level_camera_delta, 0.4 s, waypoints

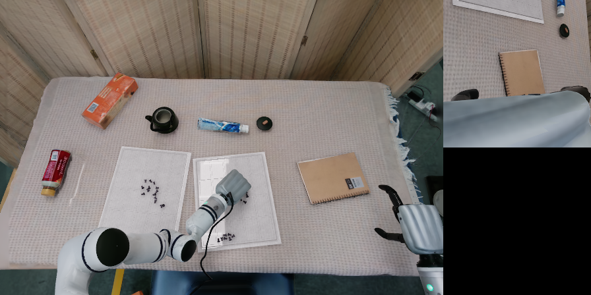R 402 679 132, -43 77 48, 3 -52 86, 103, tips -17 69 145, -20 159 147, -29 79 93, -42 84 75, -56 85 63. L 33 865 221, 15 98 -10, 68 -3 73, 6, tips 5 100 110, 25 112 140, 24 81 82, 39 86 72, 57 83 68. Camera 875, -2 91 42, 100 2 0

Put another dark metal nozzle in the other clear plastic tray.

Rt500500500m500500500 L397408514498473493517t501499504i500505502r500500500l500500500
